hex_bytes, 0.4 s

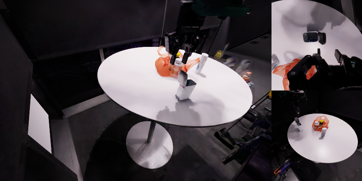R 164 161 384, 0 100 -1, -97 0 -25, 46. Camera 332, 2 62 78, 100 -3 0

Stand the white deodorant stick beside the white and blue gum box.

66957B8127F88078BE7AC
